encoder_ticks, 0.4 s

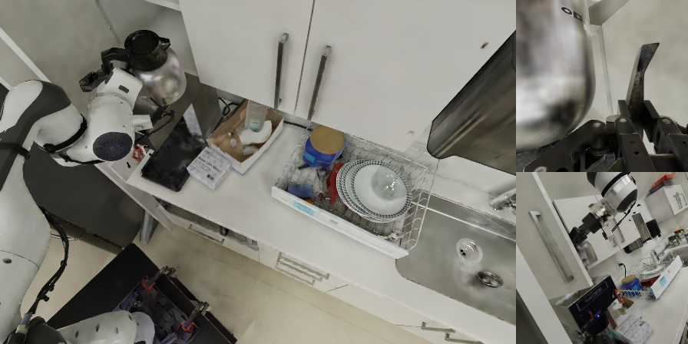R joints 58 -15 -20 -117 76 158 -80, 532 404 629, 45 85 -26, -85 50 16, 18. Camera 338 -293 1185, 34 29 -89, 64 -77 -1
2706,1877,1817,712,2912,3851,1136,18

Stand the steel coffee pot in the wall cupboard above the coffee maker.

2722,1943,1822,778,2937,3872,1142,0
